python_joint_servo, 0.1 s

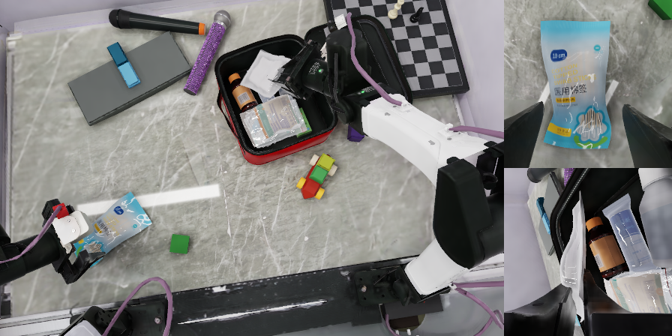R joints 13 112 69 9 -21 60, 477 -100 121, 67 52 -53, -22 -54 -81, 8. L joints 32 76 41 -61 42 97, 193 332 78, 29 -61 -73, -89 -46 3, 84. Camera 146 -5 767, 20 -2 -98, -14 -99 -1
right.servo_j([0.231, 1.948, 1.201, 0.156, -0.360, 1.055])
right.gripper.move(0.008)
left.servo_j([0.566, 1.319, 0.709, -1.065, 0.736, 1.690])
left.gripper.move(0.084)

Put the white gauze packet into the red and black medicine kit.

right.servo_j([0.221, 1.987, 1.174, 0.227, -0.355, 1.041])
right.gripper.move(0.001)
left.servo_j([0.568, 1.320, 0.703, -1.038, 0.751, 1.694])
left.gripper.move(0.085)
